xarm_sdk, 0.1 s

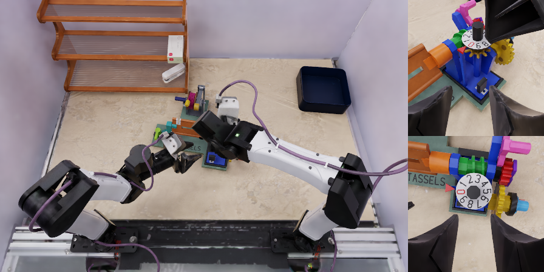R 269 -53 162, 67 -2 -74, -3 -100 0, 39. L 258 33 126, 52 -85 -9, -85 -53 -1, 46. Camera -154 12 966, 48 -1 -88, 0 -100 1
right.set_servo_cartesian([269.0, -53.4, 162.5, 179.9, -42.4, -1.6])
right.set_gripper_position(370)
left.set_servo_cartesian([257.8, 33.3, 126.1, -176.5, -84.9, -61.7])
left.set_gripper_position(435)

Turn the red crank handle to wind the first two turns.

right.set_servo_cartesian([270.5, -54.7, 175.7, 180.8, -44.4, -3.3])
right.set_gripper_position(369)
left.set_servo_cartesian([257.8, 33.3, 126.3, -177.6, -84.9, -60.7])
left.set_gripper_position(429)
